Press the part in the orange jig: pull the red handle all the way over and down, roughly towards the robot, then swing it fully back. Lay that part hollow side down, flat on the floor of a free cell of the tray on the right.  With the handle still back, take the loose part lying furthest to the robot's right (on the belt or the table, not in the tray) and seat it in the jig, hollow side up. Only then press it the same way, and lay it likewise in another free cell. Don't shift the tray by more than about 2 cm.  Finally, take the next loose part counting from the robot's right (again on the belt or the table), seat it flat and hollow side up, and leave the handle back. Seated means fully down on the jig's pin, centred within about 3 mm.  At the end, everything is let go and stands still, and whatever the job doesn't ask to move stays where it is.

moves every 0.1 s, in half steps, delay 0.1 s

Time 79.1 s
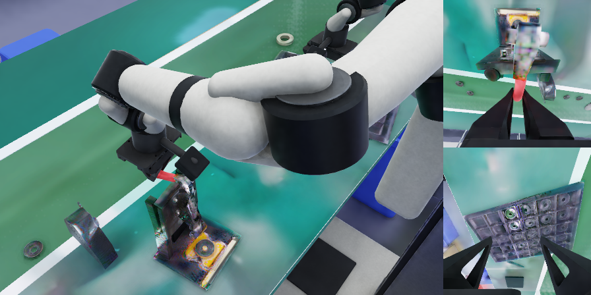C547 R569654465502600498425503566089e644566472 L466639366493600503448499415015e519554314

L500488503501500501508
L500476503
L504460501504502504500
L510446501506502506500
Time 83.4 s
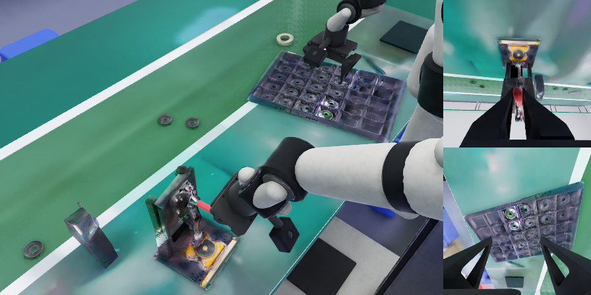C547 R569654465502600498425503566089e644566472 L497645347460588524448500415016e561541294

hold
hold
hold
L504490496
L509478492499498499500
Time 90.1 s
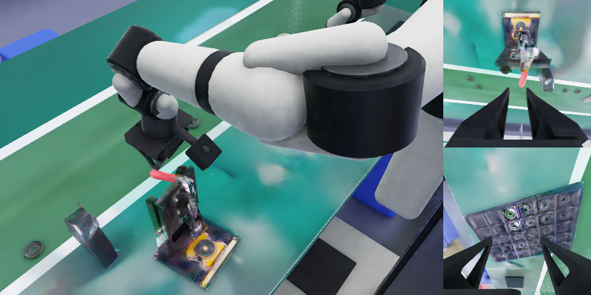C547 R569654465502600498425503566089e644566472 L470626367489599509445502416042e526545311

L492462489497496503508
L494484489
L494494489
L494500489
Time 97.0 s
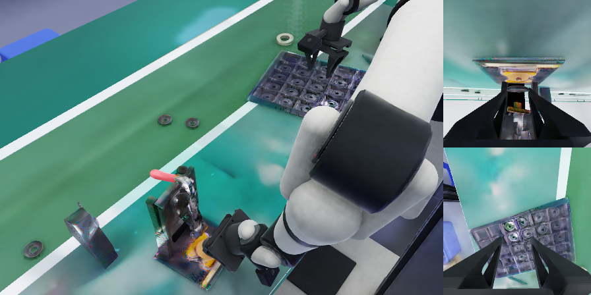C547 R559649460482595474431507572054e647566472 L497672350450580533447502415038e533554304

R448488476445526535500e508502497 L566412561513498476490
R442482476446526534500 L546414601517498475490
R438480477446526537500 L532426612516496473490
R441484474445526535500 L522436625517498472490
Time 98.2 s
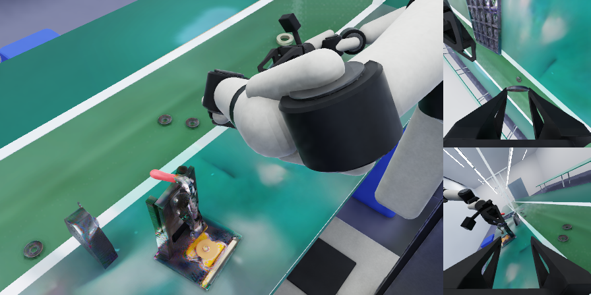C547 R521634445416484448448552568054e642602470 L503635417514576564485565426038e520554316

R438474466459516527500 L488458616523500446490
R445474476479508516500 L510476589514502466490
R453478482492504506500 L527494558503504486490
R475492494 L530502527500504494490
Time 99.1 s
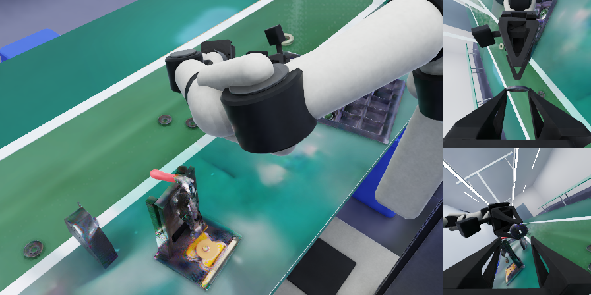C547 R510629438416465459446558561054e635617464 L503629437531562572504575434038e511563328

L504498499
hold
hold
hold
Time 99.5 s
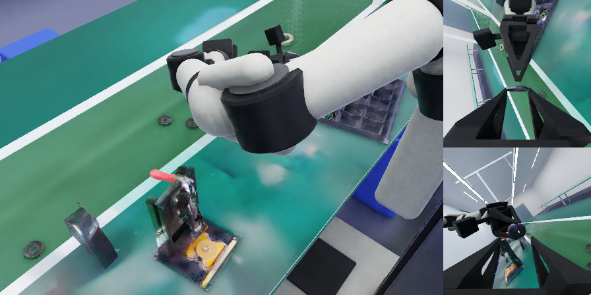C547 R510630438416465459446558561054e634618464 L504629437531562572504575434038e511563328

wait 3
R483494494
R469490489
R469482486
R476486487
R487494493500500500496
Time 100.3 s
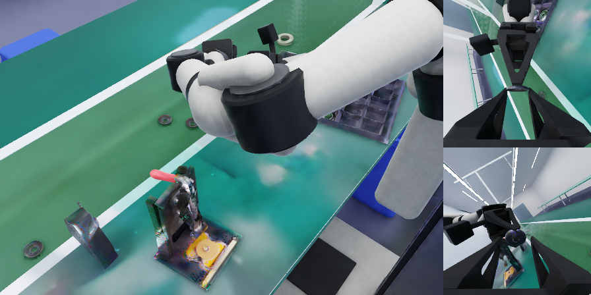C547 R504627436416465459446558561054e631619464 L504629437531562572504575434038e511563328

R493496496
R497500497500500500477
R499500499500500500479
R500502500500500500490
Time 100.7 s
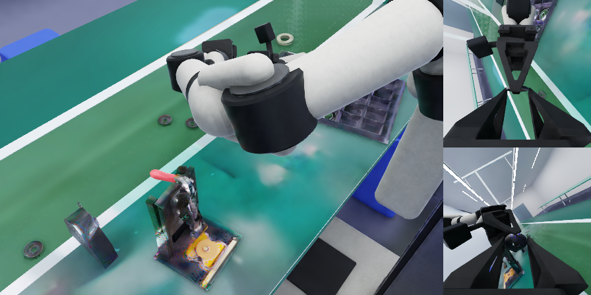C547 R503627436416465459446558561040e629619463 L503629437531562572504575434038e511563328

R500502500500500500491
R500502500500500500491
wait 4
L501500501500502500521
L501500501500502500521
L499500501500500500514
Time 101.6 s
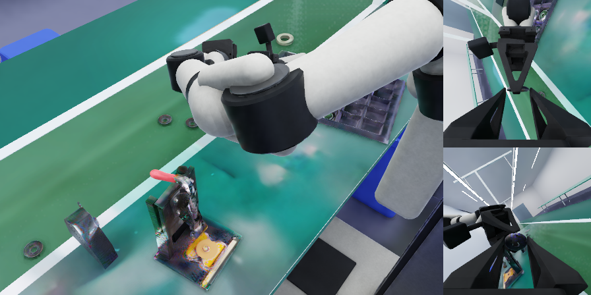C547 R503628436416466459446558562040e630619463 L504629437532562572503575434056e511563328

R501494496 L497502500
R503496497 L496500501
L494502500
L497502500
R524506510501498499490 L486492489
R549516521 L472484477
R583534536524488490490 L449486474494500511500
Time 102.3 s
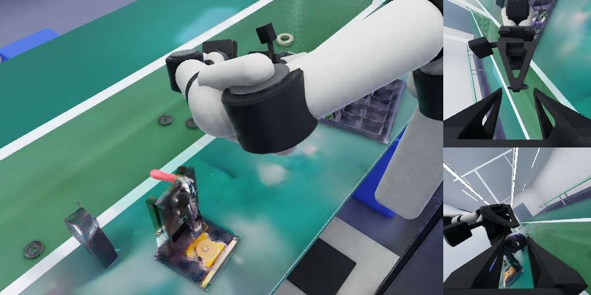C547 R507628437416467457445556562040e634615465 L503628435533561572503575434057e511562328

R605542540541480482490 L431492476487500524500
R613544543557474478490 L436516504482504538500
R609532538562470478490 L445544530477506545500
R612534533562470478490 L457558551476508547500
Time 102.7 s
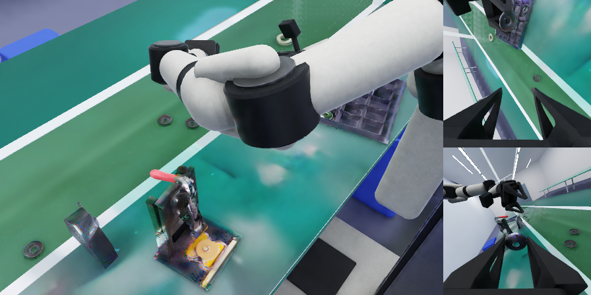C547 R529637444423497437441541570040e645597471 L488632434516576563486565425057e510562331

R616538526561470476490 L463560554476508547500
R619544520561470473490 L463562551476506549500
R619542520559470475490 L467566547476506549500
R619540517559470475490 L482574544476508547500
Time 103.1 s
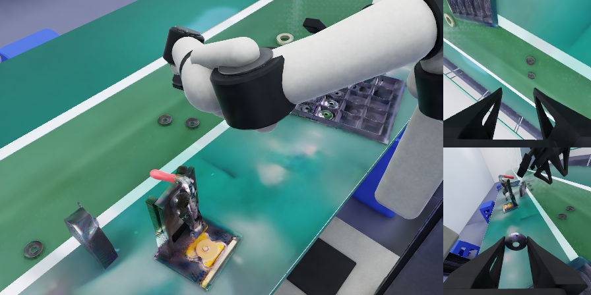C547 R552646448441539429431521569040e653576471 L480645443488587548463541416057e507567342

R619544514559470475490 L487576541477506548500
R609546516561470476490 L500584537476506547500
R602550520561472476490 L510592533474508545500
R583554516559472478490 L511586525480506534500
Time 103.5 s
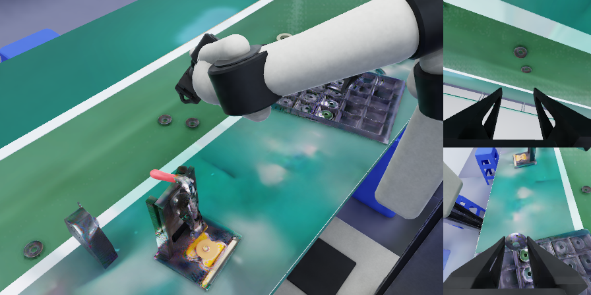C547 R576657449467576444418507557040e658562467 L476661450458585533450509414057e507575355

R569560516559472478490 L511578520489504523500
R547564510550476482490 L504570510494500511500
R530568504538480487490 L504568501
R514564494518490493490 L504554499
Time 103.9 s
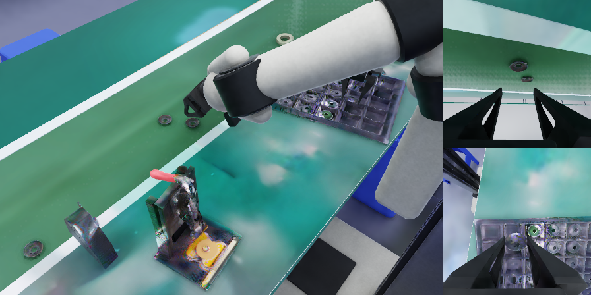C547 R588671454487596474410500543040e659562465 L477675452450582529449499414057e508584363

R499552487 L506544500
R496528496e486518506 L507524504
R503512506e489500500 L506510506
R484490516504500504490 L503502506
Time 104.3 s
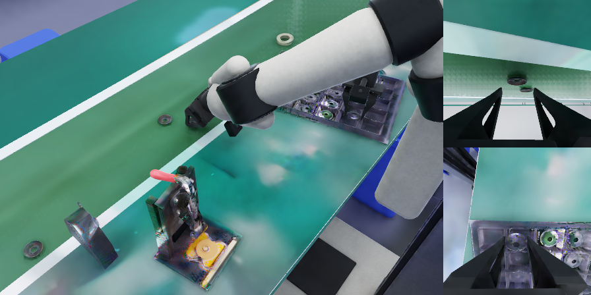C547 R591679450491596472409504542040e658568467 L478681452450582528449499414057e509588364

R477488520506500506490 L501500504
R494498503
R496500501
hold
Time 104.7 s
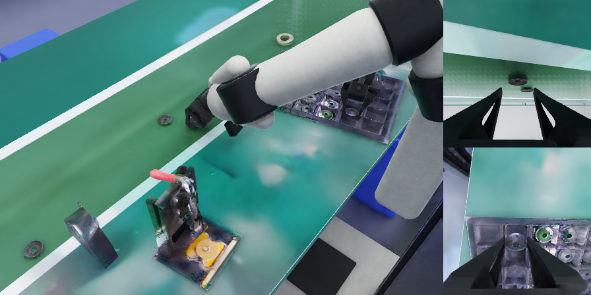C547 R588678452489596475409500542040e657567467 L478681452450582529449499414057e509588365

hold
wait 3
R500510494499498501490 L496506501
R504520487 L492512503
R506528492 L494516500
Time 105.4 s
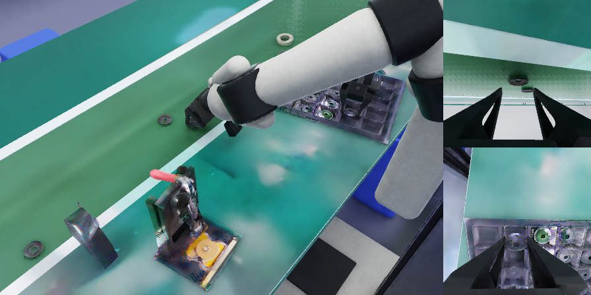C547 R587678451487596474409499542040e657568467 L477682452450582529449499414057e509589365

R506530497 L496514501
R507522504 L500512503
R510514510503500500490 L500510500
R507510513513500496490 L503508500
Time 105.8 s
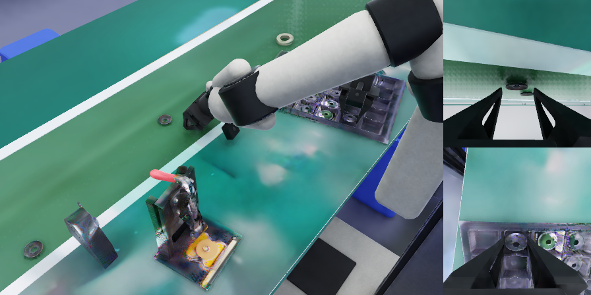C547 R588683451487596474409499542040e656571468 L476685452450582529449499414057e510590366

R508510509518498490490 L501506501
R503506494523498489490e482510504 L501506501
R501504490525498486490e473516507 L503504500
R490498499524496490490 L503502500499502499494
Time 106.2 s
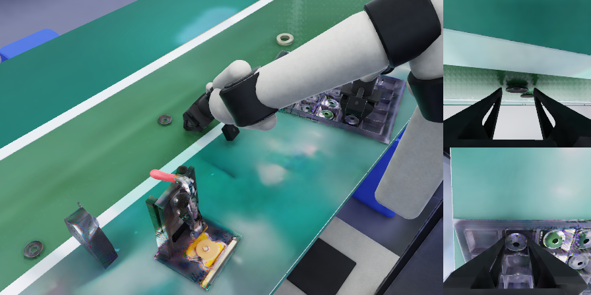C547 R591685452496599490409501543040e654573469 L476686452450582529449499414057e510591367

R492498503521498493490 L503500500499502499494
R497498492510498496514 L500500500500500500474
R500500492501498499505 L500500500500500500477
L500500500500500500489
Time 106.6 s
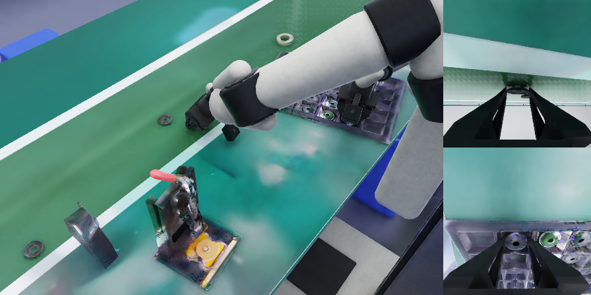C547 R589685452499600499409499542047e651576470 L476686452450582529449499414039e510591367

L500500500500500500489
L501500499500500500489
hold
hold
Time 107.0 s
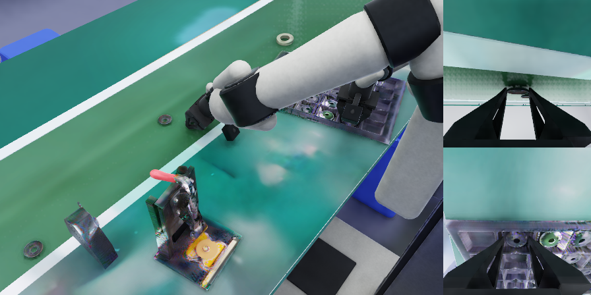C547 R589685452499600499409499542045e651576470 L476686453450582529449499414039e510591367

hold
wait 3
R500478500 L503472497
R500456500 L506442494
R500422506 L516420456
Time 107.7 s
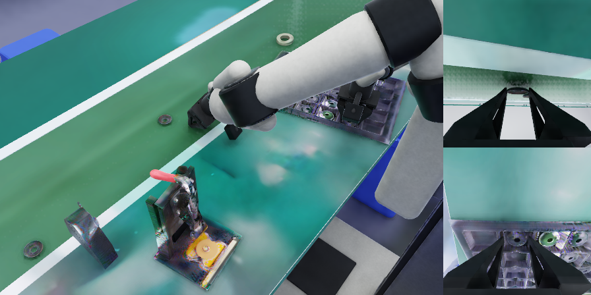C547 R589681451498600499409499541045e653572468 L480682453452583530447501415039e509587363

R504402507 L524416417501498507490
R503406508 L531446378500496506490
R506424508e520428466 L527466366500496506490
R507462501e504454479 L524476360499496504490
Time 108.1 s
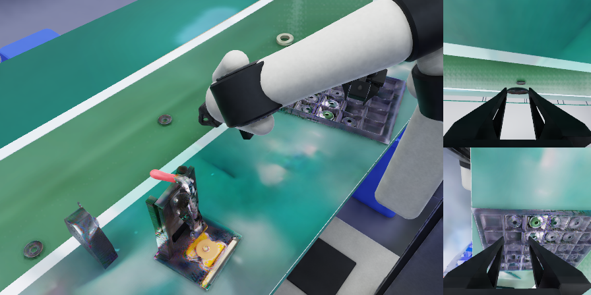C547 R590663450499600498409500541045e657560464 L489671433451581532446501416039e508575347

R494484514 L524476366501496504490
R493498513 L524478371503496506490
R500502503 L530484371
R503504503 L530486371
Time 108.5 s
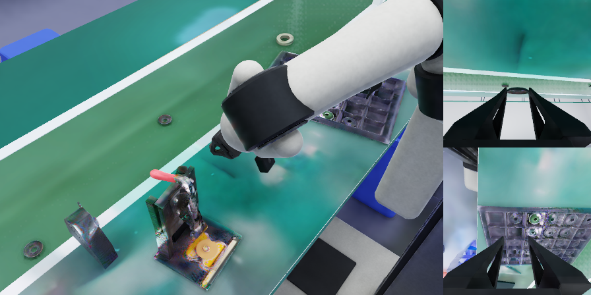C547 R589660452498600500409499541045e658556462 L497669406449580531447499415039e514565328

R501502504 L524484371
Re486486500 L522488369
Re484484499 L520488370
R487492510 L512492367504498504490
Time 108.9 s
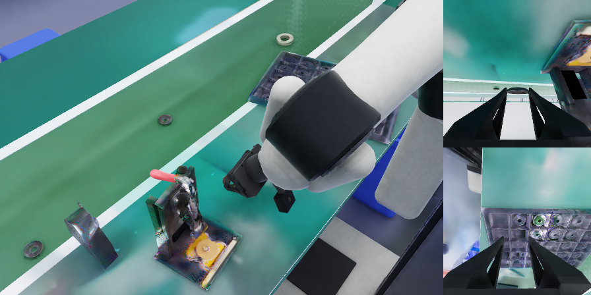C547 R591662451501600498409501542045e657555462 L505668378449581531447499415039e524556313

R490494504 L503496367504498504490
R506502494 L469510370503496506490
R506502494 L439520374501496507490
L432530423
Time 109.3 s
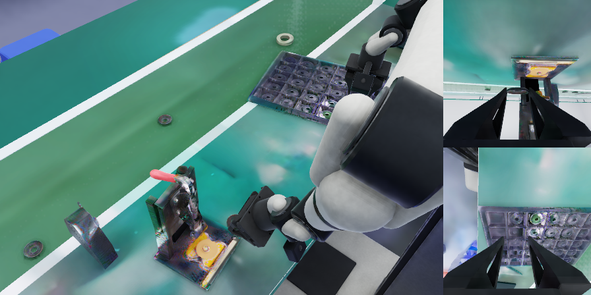C547 R589661452499600500409499541045e656554462 L501670353447578534447500415039e533553305

Re484486499 L442538465
R504504501e484484499 L453534507e465536510
R494496508 L463532523e470536507
R494498506 L494536503
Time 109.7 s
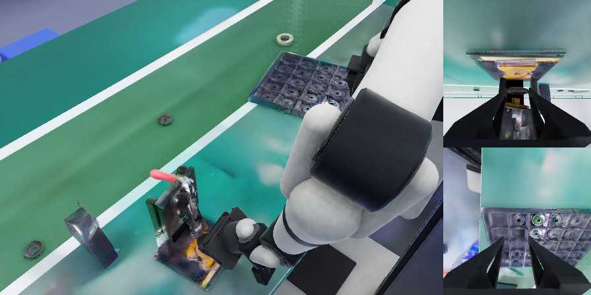C547 R589661452499600499409499541045e655553462 L488675352445576534447500415039e528557307

R506502497 L499532496
R504502499 L492514500
L492502503
L496500499
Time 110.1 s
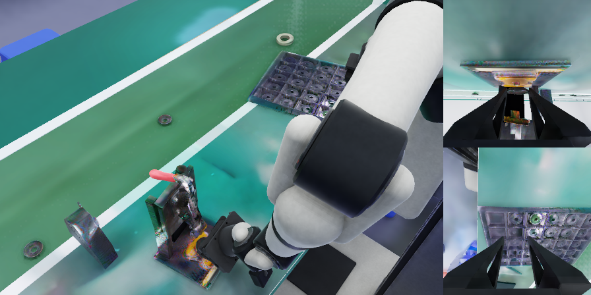C547 R589661452499600500409499541045e654552462 L489679351447578533447500415039e526560308

hold
hold
hold
hold
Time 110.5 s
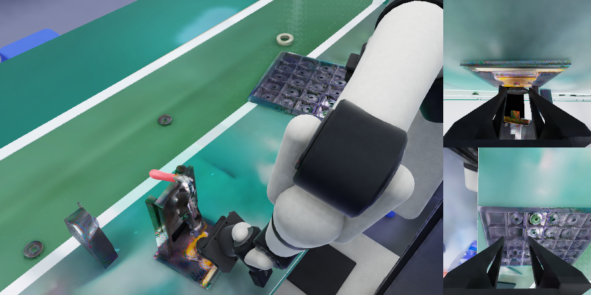C547 R589661452499600500409499541045e654552462 L488679351446578533448500415039e526560308

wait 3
L499502501
L497504506
L497506506
L497504503
hold
L499504499
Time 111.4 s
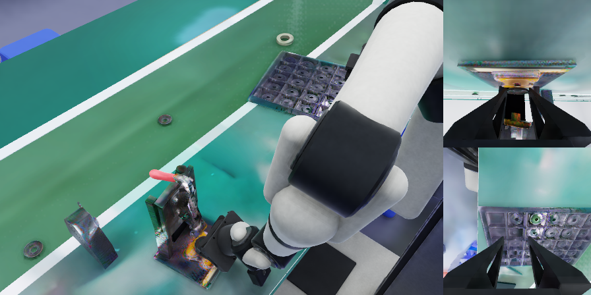C547 R589661452499600499409499541045e654552462 L488680352447578533447500415039e525561308

L499506499
L500506500
hold
L499504499
L497504497
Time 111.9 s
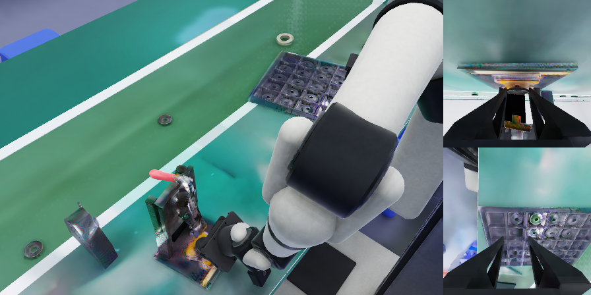C547 R589661452499600499409499541045e654552462 L488681352447578533447500415039e525562309

L499506499
L500508500
L500510500
L500500500
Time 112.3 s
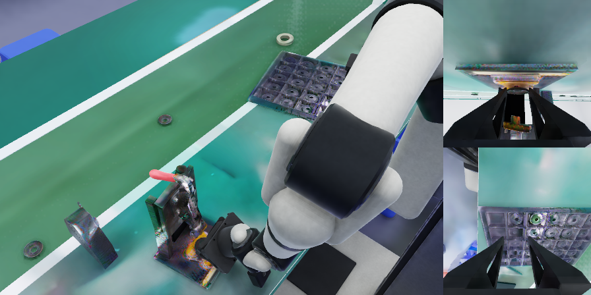C547 R589661452499600499409499541045e654552462 L488681352446577533448500415039e524562309

L500500500500500500490
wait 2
L501500499
L501500499
hold
L503502500
L503504500
L501506499
L501508499
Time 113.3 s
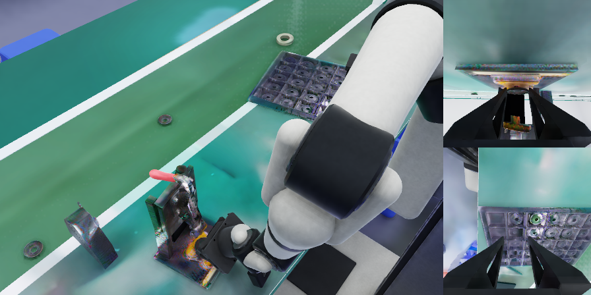C547 R589661452499600499409499541045e654552462 L488681352446577534448501415039e524562309

L501512499
L501510499
L500500500500500500490
hold
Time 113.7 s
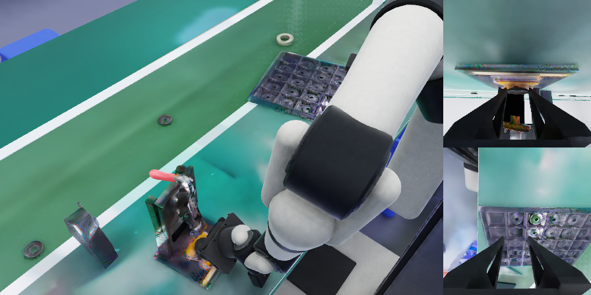C547 R589661452499600499409499541045e654552462 L488681352445576534448501414039e525562308

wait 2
L507486496499500499490
L516470493494500497490
L507482499
L490502501
L492508500
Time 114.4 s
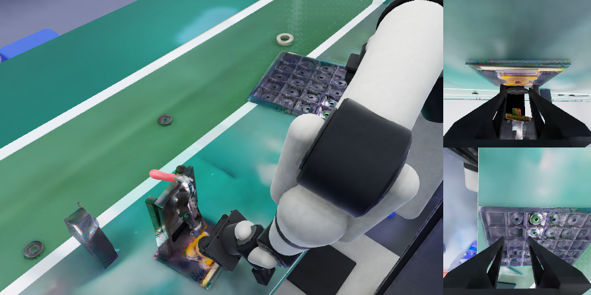C547 R589661452499600499409499541045e654552462 L489679352446578532448500414039e526560307

L499506501
hold
hold
hold
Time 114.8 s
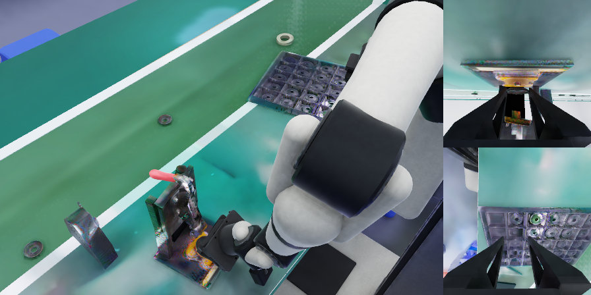C547 R589661452499600499409499541045e654552462 L489679352446578532448500414039e526560308

hold
L499504501
L497506503
L497504503
L499504501
L497504500
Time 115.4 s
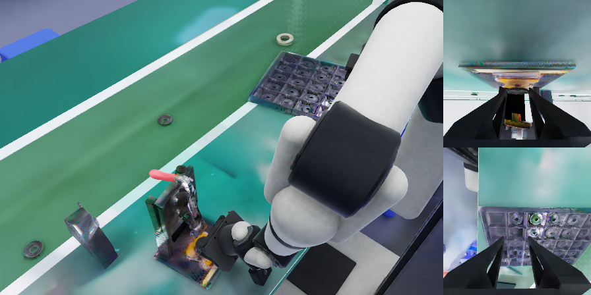C547 R589661452499600499409499541045e654552462 L489680352446578532448500414039e525561308

L499504501
L499504501
L500504500
L500504500
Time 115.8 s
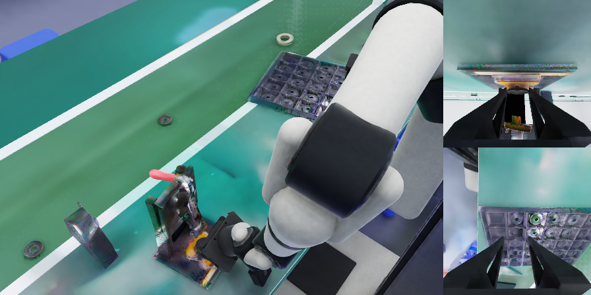C547 R589661452499600499409499541045e654552462 L489681352446578532448500414039e524562309

L499504501
L499506501
L499504501
L499506501
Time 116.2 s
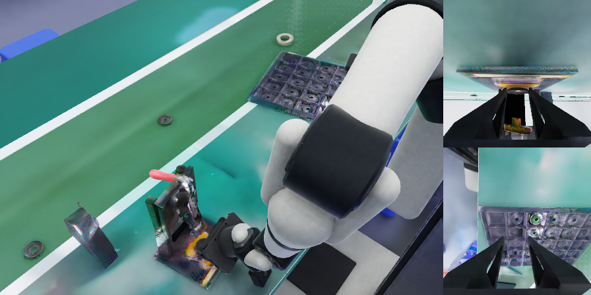C547 R589661452499600499409499541045e654552462 L489682352446578532449500414039e524562309

L500500500
hold
hold
hold
L500500500500500500514
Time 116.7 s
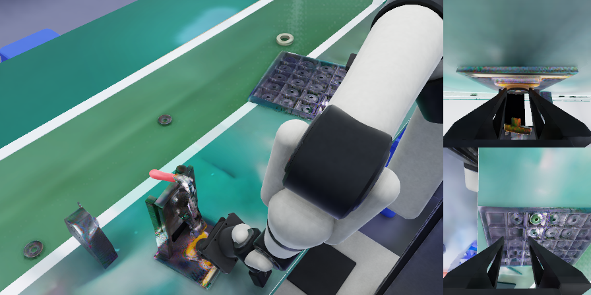C547 R589661452499600499409499541045e654552462 L489682352446578532449500414039e524563309

L500500500500500500513
L500500500500500500510
hold
hold
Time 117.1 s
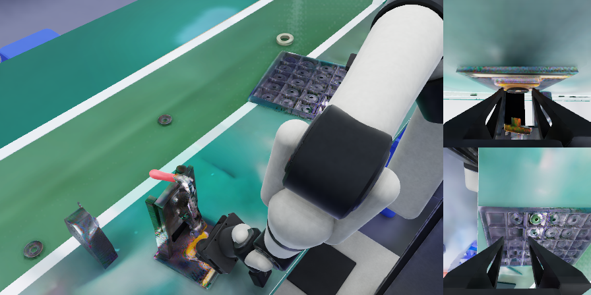C547 R589661452499600499409499541045e654552462 L489682352446578532449500414051e525561308

hold
L513484493
L525466486
L540432477499500496493
L540406469494500492493
L527386473492500489500
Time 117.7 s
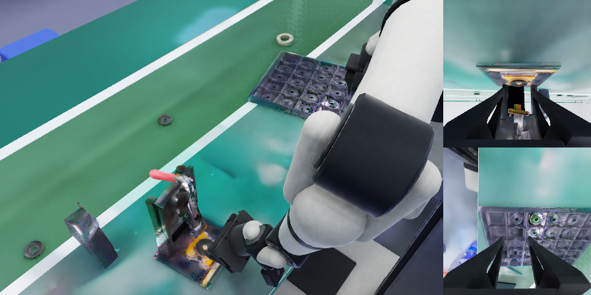C547 R589661452499600499409499541045e654552462 L496672348450581530448499414044e536553303

L521382479492498486500
L510382490492498483500
L503384494490498482500
L494382506490500479500
